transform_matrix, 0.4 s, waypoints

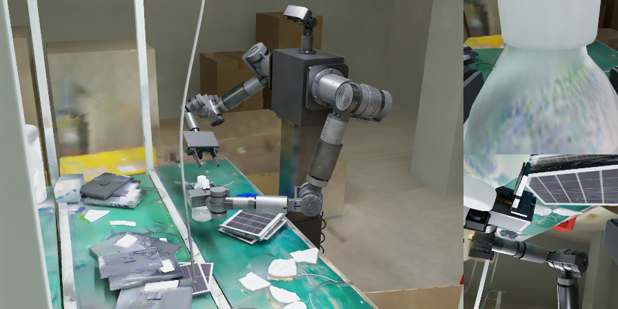R 379 -94 206, -8 82 -56, -96 -22 -18, 80. L 429 -28 135, -9 -99 -8, -100 9 1, 70. Camera 951 1735 944, -32 -88 -34, -94 35 0
right matrix: 0.278 -0.957 -0.084 0.379 -0.524 -0.224 0.821 -0.094 -0.805 -0.184 -0.564 0.206; gripper: 0.080
left matrix: 0.002 -0.996 -0.094 0.429 -0.085 0.093 -0.992 -0.028 0.996 0.010 -0.084 0.135; gripper: 0.070

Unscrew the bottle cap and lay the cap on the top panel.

right matrix: 0.191 -0.974 -0.121 0.398 -0.677 -0.220 0.702 -0.094 -0.711 -0.052 -0.701 0.222
left matrix: 0.002 -0.995 -0.096 0.429 -0.091 0.095 -0.991 -0.027 0.996 0.011 -0.091 0.132; gripper: 0.030
